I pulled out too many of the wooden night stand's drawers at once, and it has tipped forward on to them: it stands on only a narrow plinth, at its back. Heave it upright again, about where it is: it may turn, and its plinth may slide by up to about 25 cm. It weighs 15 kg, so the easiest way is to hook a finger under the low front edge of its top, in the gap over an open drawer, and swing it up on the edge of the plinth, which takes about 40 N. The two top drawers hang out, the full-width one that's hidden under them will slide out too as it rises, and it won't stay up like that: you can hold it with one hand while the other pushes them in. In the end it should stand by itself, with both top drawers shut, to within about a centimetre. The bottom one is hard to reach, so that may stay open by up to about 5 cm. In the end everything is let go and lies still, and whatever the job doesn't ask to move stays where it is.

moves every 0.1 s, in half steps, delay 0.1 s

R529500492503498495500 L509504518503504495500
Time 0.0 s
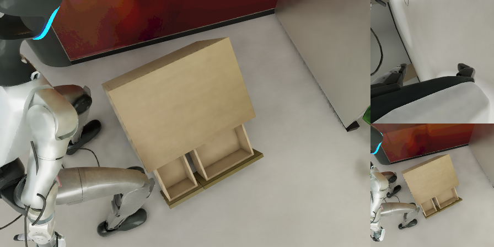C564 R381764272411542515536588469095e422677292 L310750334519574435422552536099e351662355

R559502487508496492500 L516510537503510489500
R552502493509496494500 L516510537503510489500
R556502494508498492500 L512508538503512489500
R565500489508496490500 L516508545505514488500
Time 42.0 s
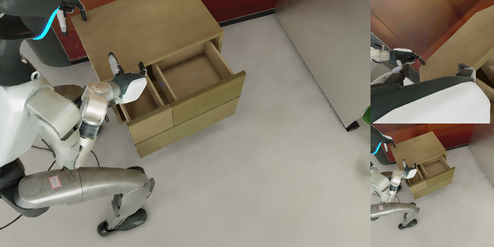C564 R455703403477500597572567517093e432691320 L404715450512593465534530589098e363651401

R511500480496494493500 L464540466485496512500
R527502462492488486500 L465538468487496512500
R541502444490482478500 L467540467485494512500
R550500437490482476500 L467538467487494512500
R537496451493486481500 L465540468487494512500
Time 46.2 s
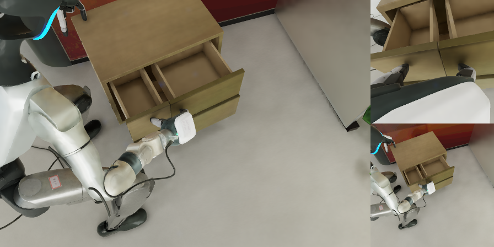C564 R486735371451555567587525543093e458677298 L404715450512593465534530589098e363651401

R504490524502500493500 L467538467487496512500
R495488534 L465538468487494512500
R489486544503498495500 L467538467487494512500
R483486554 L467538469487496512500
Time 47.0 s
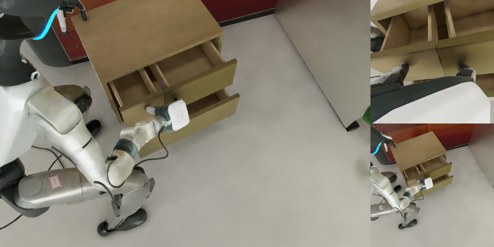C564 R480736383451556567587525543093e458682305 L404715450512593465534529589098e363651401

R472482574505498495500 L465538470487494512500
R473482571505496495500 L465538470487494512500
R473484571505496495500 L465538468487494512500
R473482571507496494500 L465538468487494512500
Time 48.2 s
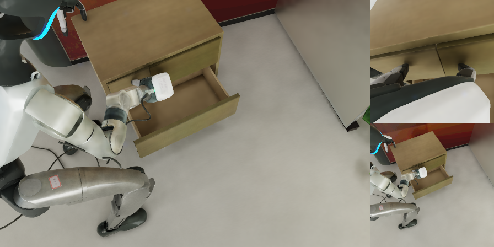C564 R468736408451557566587525543093e453688327 L404715450512593465534530589098e363651401

R490468534512496497500 L467540467485494512500
R488464534514494498500 L465538468487494512500
R483460538516492498500 L465540468487494512500
R485460537516492498500 L465538470487494512500
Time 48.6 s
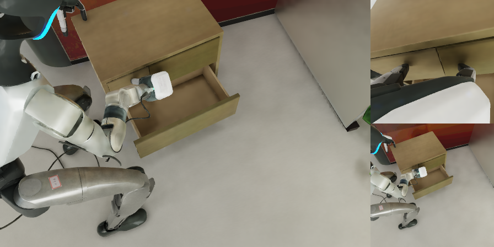C564 R467736409451557566587525543093e453688328 L404715450512593465534529589098e363651401

R487460537514494498500 L467538469487494512500
R488462534514494498500 L464540466485494514500
R490464532514494498500 L465540468485494512500
R490464532514494498500 L465540468485494512500
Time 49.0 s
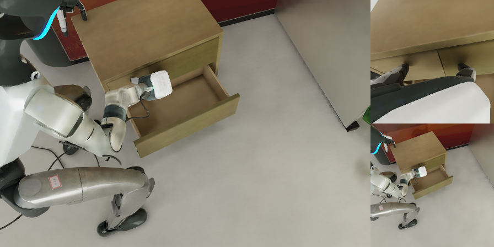C564 R467736410450556566586525544093e453688328 L404715450512593465534529589098e363651401

R490464532514494498500 L465538470487494512500
R491466529512494499500 L465538468487494512500
R491468527512494499500 L465538468487494512500
R492468527512496499500 L467538469487494512500
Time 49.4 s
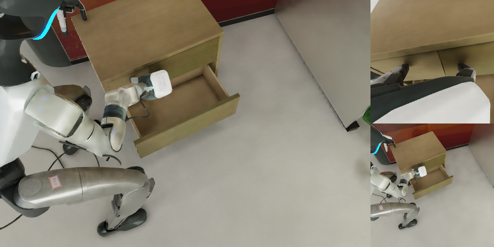C564 R466735410450556566586525544093e453688328 L404715450512593465534530589098e363651401

R492468527512496499500 L467538469487494512500
R492468527512496499500 L465538468487494512500
R508474508508500498500 L465540468485494514500
R526480489503502495500 L467538467487494512500
R534486462501502498500 L465540468487494514500
R536500439498504501500 L467538469487494512500
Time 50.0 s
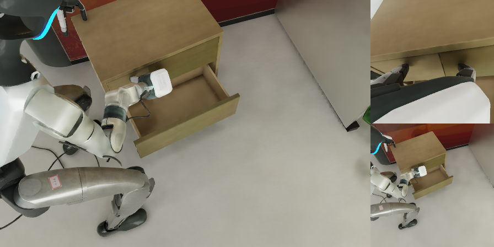C564 R466733410449555566585523546093e453688326 L404715450512593465534529589098e363651401

R541514421495506503500 L465538470485494512500
R540520415491506504500 L465538470487494512500
R542518415491504504500 L465538468487494512500
R541514421493504504500 L465538470487494512500
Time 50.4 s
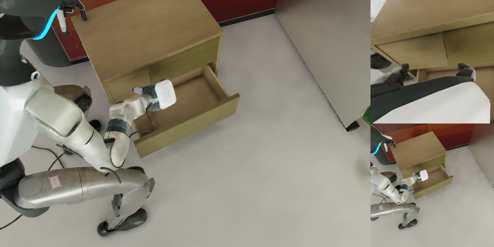C564 R470735398447555565584527547093e456686316 L404715450512593465534529589098e363651401

R541516419493504504500 L467538467487496512500
R540516415491504504500 L465538468485494512500
R540516417491504504500 L465538468487494512500
R542518417491504504500 L465538468485494512500
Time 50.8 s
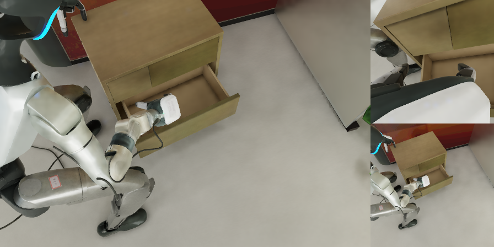C564 R473737385443554562582532547093e457683307 L404715450512593465534529589098e363651401

R542522415491506504500 L465538468487494512500
R545526412489506505500 L467540467485496514500
R543530412489506505500 L465538470487494512500
R544534408488506503500 L465540468485494514500
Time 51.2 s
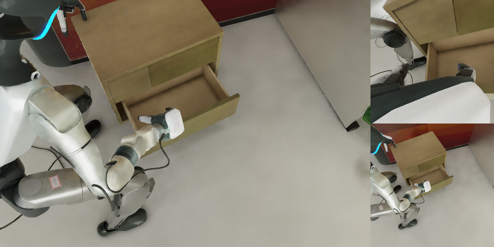C564 R475740373440553559580537548093e458679300 L404715450512593465534529589098e363651401

R540532417488506503500 L465538470487494512500
R537540418488506503500 L465540468487494512500
R534550417486506504500 L465538468487496512500
R530548426486508504500 L467538467487496512500
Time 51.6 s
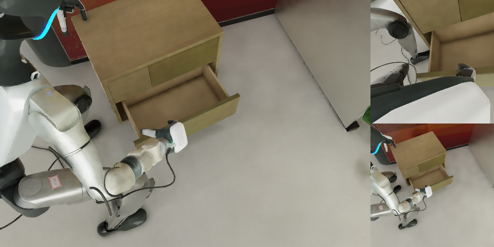C564 R477745363437552557577541548093e458677298 L404715450512593465534530589098e363651401

R523556436486506502500 L466540465485496512500
R513566445488506501500 L467538469487494512500
R504574453487506499500 L465538468487494512500
R500572459485506500500 L465538468487494512500
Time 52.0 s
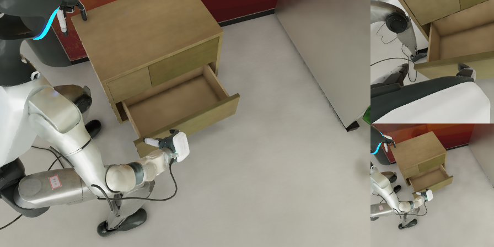C564 R478752359436551558577543547093e458680302 L404715450512593465534529589098e363651401

R499558471485504500500 L467538467487496512500
R500546477485506500500 L467538467485496512500
R501534479487506497500 L467538467485494512500
R501526481487506497500 L465540468485494514500
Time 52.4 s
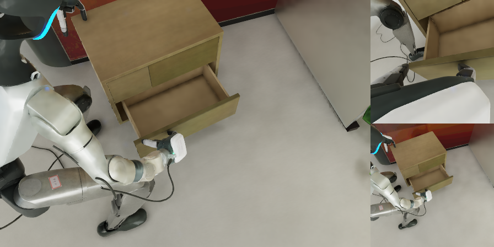C564 R476759362436551557577543548093e457684309 L404715450512593465534529589098e363651401

R500522484487506499500 L465538468487494514500
R499516490490506501500 L465538468487494512500
R498514492492504500500 L465538470487494512500
R498512492492504500500 L467538469487496512500
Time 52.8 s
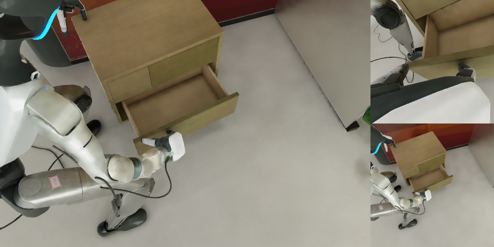C564 R475760363437553557577543546093e456685309 L404715450512593465534529589098e363651401

R497512495492504500500 L465538468485496512500
R496512501492504500500 L465538468487494512500
R492512508494504500500 L465540468485494512500
R488510516494504500500 L467538469487494512500
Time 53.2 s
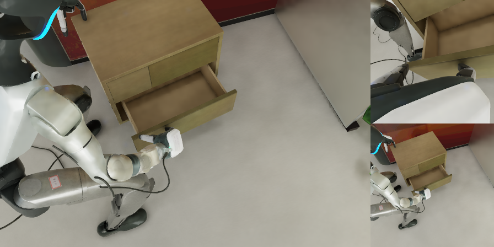C564 R473760367437553557577543546094e455685310 L404715450512593465534529589098e363651401

R484510525494504500500 L465540468485494514500
R479508532494502502500 L465538468487494512500
R474508542494502502500 L465538468487494512500
R473508546 L467538469487494512500
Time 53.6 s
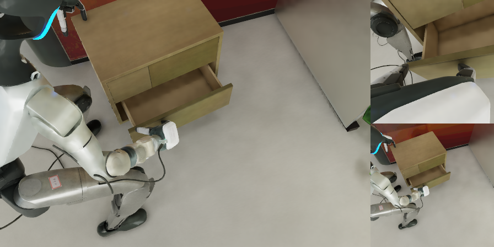C564 R469760374437552557577544546094e453687313 L404715450512593465534529589098e363651401

R470510551 L467538469487494512500
R468510554 L465538468485494512500
R470508551 L465538468487494512500
R471508549 L465540468485494512500
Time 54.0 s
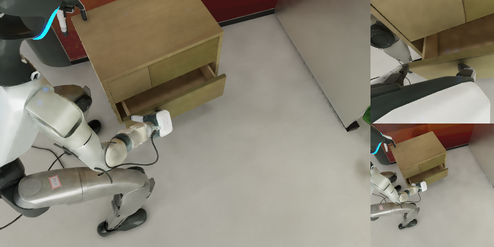C564 R463760386437552557577545545094e451689320 L404715450512593465534529589098e363651401

R475510546 L465538470487494512500
R480510540 L465540468485494514500
R489510521 L465538468487494512500
R492510517 L465540468487494512500
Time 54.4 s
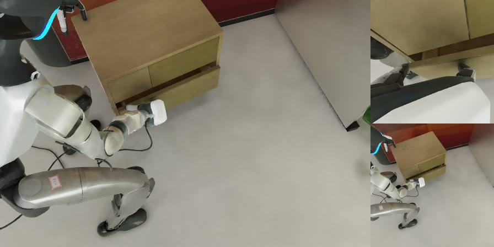C564 R458760396436552557577545545094e449689327 L404715450512593465534529589098e363651401

R490510517 L467538469487494512500
R495512512495500497500 L467538469487494512500
R496510507495500497500 L464540466485494514500
R498510507 L465538468487494512500
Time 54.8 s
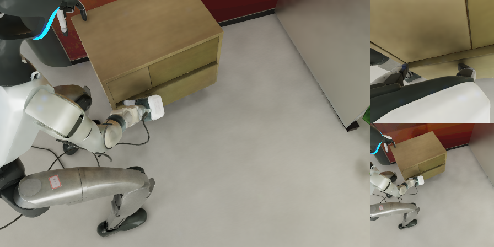C564 R456760400436552557577545546094e448689332 L404715450512593465534529589098e363651401

R500510506495502497500 L465538468487494512500
R500510500495502497500 L465538470487494512500
R502510499495502497500 L467538469487496512500
R501508502 L465538468485496512500
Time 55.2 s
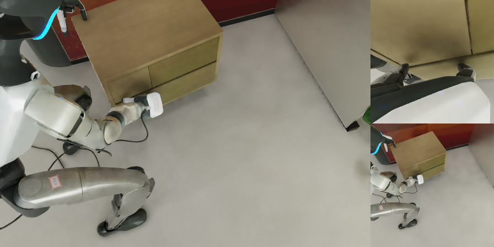C564 R455760403437552557577545545094e447689334 L404715450513593465534529589098e363651401

R499508504 L465540468485494514500
R502508499 L465540468485494514500
R501508498 L465538468487494512500
R501506496 L465538468487494512500
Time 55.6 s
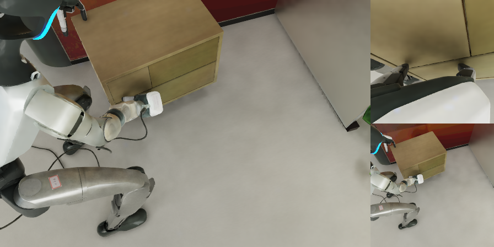C564 R455760404437553557578545544093e447688336 L404715450512593465534530589098e363651401

R498506494 L467538469487494512500
R499506496 L467538469487494512500
R501506496 L465538468487494512500
R498506494 L465538468487494512500
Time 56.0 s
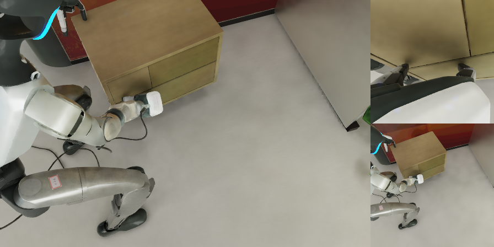C564 R455760404438553557578544544093e447688336 L404715450512593465534529589098e363651401

R499504496 L467538467485496512500
R499504496 L467538467485496512500
R499504496 L464540466485494514500
R499504496 L465538468487494512500
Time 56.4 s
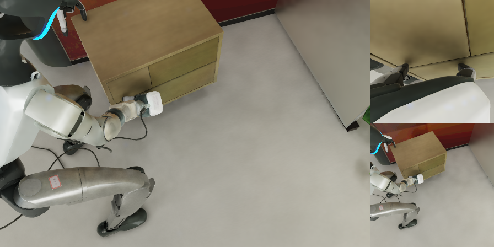C564 R455760404438554557578544544093e447688337 L404715450512593465534529589098e363651401

R499504496 L465538468487494512500
R499502496 L467538469487494512500
R499502496 L467538469487496512500
R508500490499500498500 L473528476490496511500
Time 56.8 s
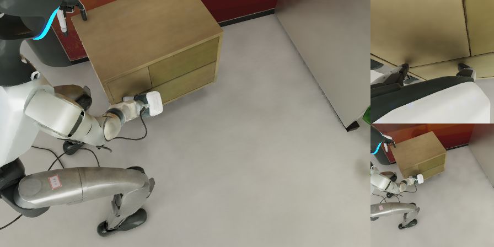C564 R455760404438554557578544544093e447688336 L404715450513593465534529589098e363651401

R516500481501502498500 L481518482492498508500
R521492468 L486510487495498505500
R530488455 L494502493497500503500
R537480445 L490482492
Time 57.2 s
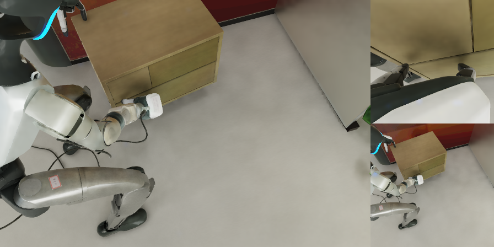C564 R455760400437554556578544545094e447689332 L404715450512593465534529589098e362650401

R539474444 L484466488495498503500
R534476462 L491466490
R529476470 L502458491
R532480465 L498460486
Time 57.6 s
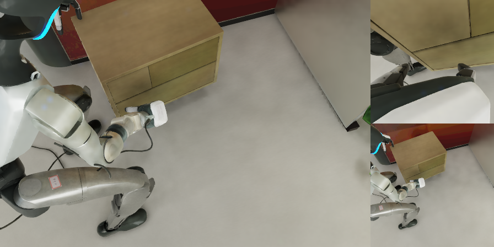C564 R459757392437554555578543546094e449689321 L401711449511592463531532589098e359648400

R531482461 L494456485
R529484470 L499464488
R525488477 L499470490
R524492479 L497474490
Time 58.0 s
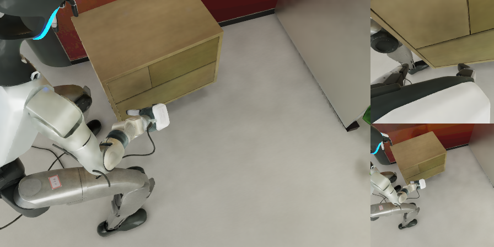C564 R462754387437554556577543546094e450689316 L400705446511592463532532589098e356645399

R522494480 L496478493
R522494480 L496480493
R521494478 L496480493
R524494479 L496480493
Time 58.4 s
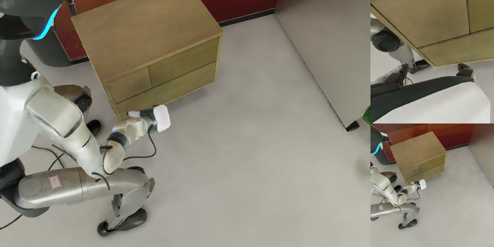C564 R462753385437553556577543546094e451688314 L399702445512592462532532589098e354643399

R522496480 L498482494
R521498484 L499488496
R517498487 L500492500
R518500489 L500496500
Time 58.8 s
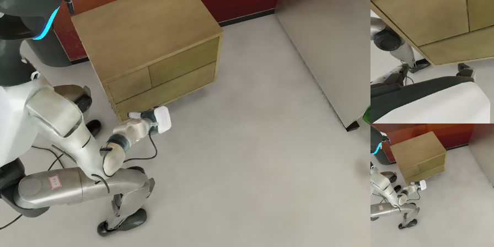C564 R463753384437553556577544546094e451688313 L398700444512592463532532589098e353642398

R518500489
R517502487
R517500487
R514500492
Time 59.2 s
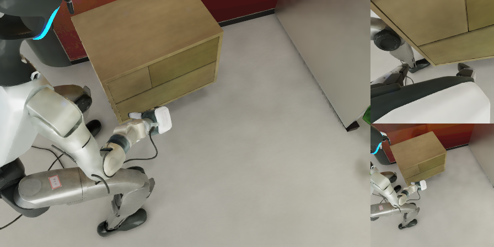C564 R464753383437553556578544545094e451687312 L398700444512592463532532589098e353642398

R509500496
R503500497
hold
hold
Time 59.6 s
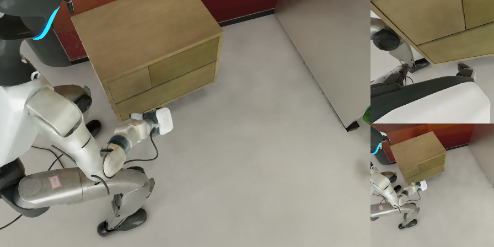C564 R465753383438554557578544544094e451687312 L398699444512592462532532589098e353642398

hold
hold
hold
hold
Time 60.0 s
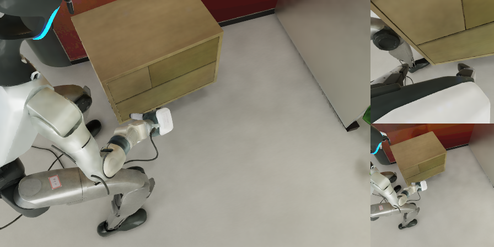C564 R465752383438554557578543544094e451687312 L398699444511592462532532589098e353642398

hold
hold
hold
hold
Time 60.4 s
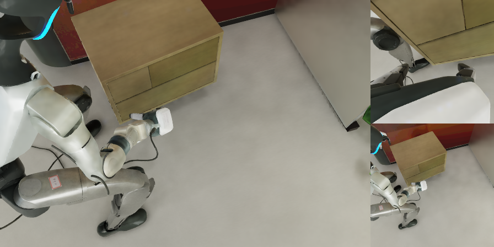C564 R465752383438554557578543544094e451687312 L398699444511592463532532589098e353642398

hold
hold
hold
hold
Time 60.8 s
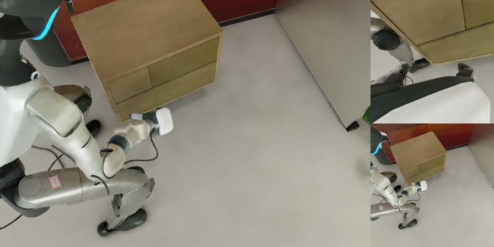C564 R465752383438554557578543544094e451687312 L398699444511592463532532589098e353642398

done
